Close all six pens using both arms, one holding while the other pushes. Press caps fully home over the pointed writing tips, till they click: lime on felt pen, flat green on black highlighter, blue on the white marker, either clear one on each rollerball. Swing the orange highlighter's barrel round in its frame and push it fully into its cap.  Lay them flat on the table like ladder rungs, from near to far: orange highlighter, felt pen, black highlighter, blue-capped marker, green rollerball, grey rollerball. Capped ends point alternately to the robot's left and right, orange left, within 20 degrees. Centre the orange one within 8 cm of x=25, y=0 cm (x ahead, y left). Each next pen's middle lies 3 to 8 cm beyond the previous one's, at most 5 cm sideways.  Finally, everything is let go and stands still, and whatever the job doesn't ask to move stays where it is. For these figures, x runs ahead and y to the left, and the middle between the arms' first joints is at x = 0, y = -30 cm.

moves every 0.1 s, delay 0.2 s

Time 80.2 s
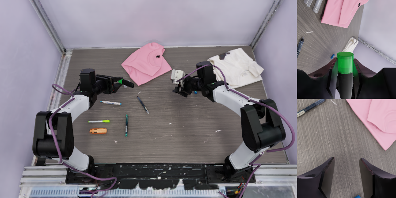C561 R524713384424555536525474593041 L457710392537560571500423564025

R558532501451554482494 L440536439452484530490
R559529499453555480500 L442533443453487530490
R558524499457554478500 L451538448456491526490
R557521499460554476500 L460539453459494522490
R554519499467549476500 L473536462467497515490
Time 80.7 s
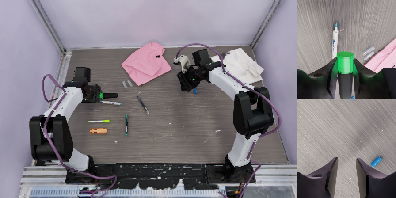C561 R536720388455584530571514569032 L429722378486592537496462593025

R551516499472544476500 L483533471474499509490
R544515499479535480500 L495529479483501503490
R537513502485529483500 L504526485489502498490
R531512500490521487500 L511523487492503495490
R526510501494515489500 L514525487492503494490
